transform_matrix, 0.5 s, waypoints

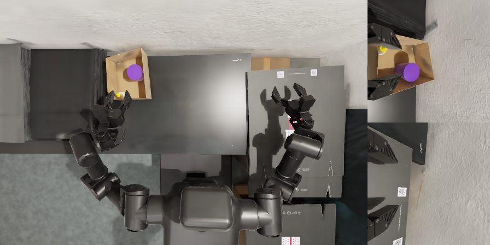R 482 -430 106, 76 14 -64, 17 -99 -1, 95. L 439 369 210, 75 1 -66, 2 -100 1, 60. Camera 374 39 1149, -8 3 -100, 0 -100 -3
right matrix: 0.630 0.169 0.758 0.482 0.099 -0.986 0.137 -0.430 0.771 -0.011 -0.637 0.106; gripper: 0.095
left matrix: 0.660 0.025 0.751 0.439 0.026 -1.000 0.010 0.369 0.751 0.013 -0.660 0.210; gripper: 0.060

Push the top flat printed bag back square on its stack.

right matrix: 0.669 0.110 0.735 0.538 0.072 -0.994 0.083 -0.480 0.740 -0.002 -0.673 0.084; gripper: 0.085
left matrix: 0.771 0.087 0.631 0.476 0.070 -0.996 0.053 0.438 0.633 0.003 -0.774 0.197; gripper: 0.040
